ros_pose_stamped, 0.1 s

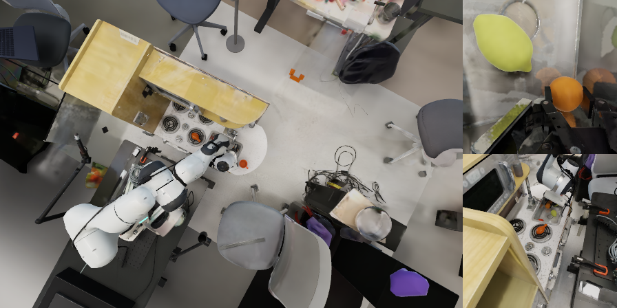R 625 -307 -41, 43 1 -90, 90 4 43, 38. Camera 492 -351 1275, 7 4 -100, 49 -87 0
pose: {position: {x: 0.6245, y: -0.3072, z: -0.0413}, orientation: {x: 0.674, y: 0.705, z: 0.157, w: 0.154}}
gripper: {position: 0.0384}

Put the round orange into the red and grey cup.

pose: {position: {x: 0.6032, y: -0.3071, z: -0.0017}, orientation: {x: 0.678, y: 0.706, z: 0.149, w: 0.141}}
gripper: {position: 0.0000}
